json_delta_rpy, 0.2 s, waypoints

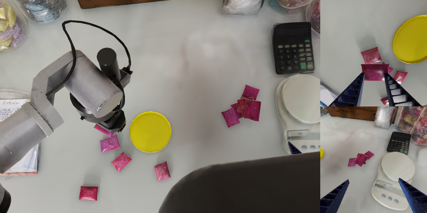R 240 -318 155, 78 21 -58, 26 -97 0, 103. L 355 155 58, 0 0 -100, -62 -78 0, 42. Camera 132 44 919, 28 -4 -96, -13 -99 0

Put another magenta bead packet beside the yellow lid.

{"left": {"position": {"x": 52.2, "y": -30.5, "z": -12.5}, "rotation": {"roll": 0.4, "pitch": -0.2, "yaw": -9.6}, "grip": 0.00}}
